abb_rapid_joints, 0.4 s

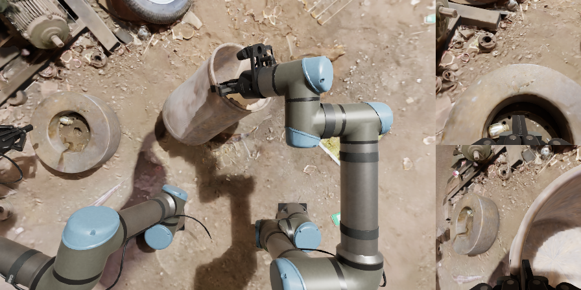R joints 92 -80 80 -95 -42 -15, 570 50 413, 5 74 -67, 34 -64 -69, 7. L joints -20 -106 -77 -97 57 109, 457 738 307, 46 -36 -81, -59 -80 2, 0. Camera 451 17 1110, -8 4 -100, -1 -100 -4
T_ROB_R: MoveAbsJ [92.3,-79.9,79.7,-94.6,-41.7,-15.1], vmax, fine, tool0;
T_ROB_R: g_MoveTo 6.6;
T_ROB_L: MoveAbsJ [-20.1,-106.2,-77.5,-97.3,57.3,108.8], vmax, fine, tool0;
T_ROB_L: g_MoveTo 0.0;

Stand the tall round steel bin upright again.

T_ROB_R: MoveAbsJ [95.9,-80.4,79.5,-98.3,-45.8,-10.6], vmax, fine, tool0;
T_ROB_R: g_MoveTo 0.0;
T_ROB_L: g_MoveTo 0.1;
